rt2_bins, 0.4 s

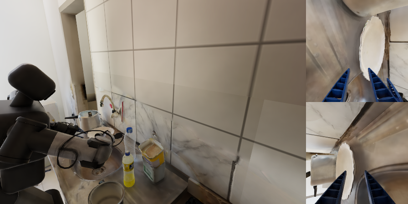R 476 129 59, 47 76 -44, -3 -49 -87, 39. L 341 320 58, 80 -9 -60, 57 -20 80, 39. Camera 16 -883 698, 66 69 -30, 73 -69 0

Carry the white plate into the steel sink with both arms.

0 128 128 128 128 128 128 159 127 130 124 123 127 138 160
